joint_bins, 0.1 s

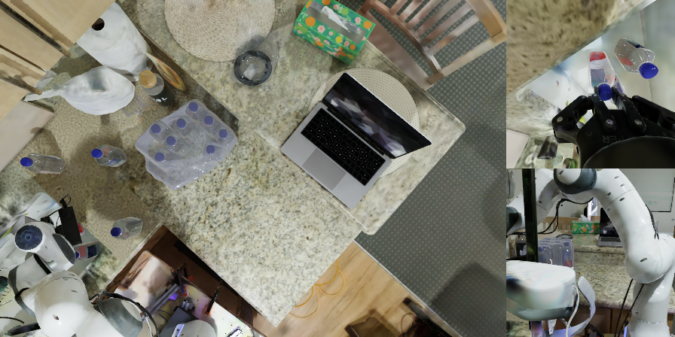R joints 58 37 28 -114 5 157 -66, 655 -16 205, 21 29 -93, -78 63 2, 31. Camera 152 -590 1481, 3 -4 -100, -82 -57 0

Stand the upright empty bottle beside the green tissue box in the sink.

128 129 128 129 128 129 128 0
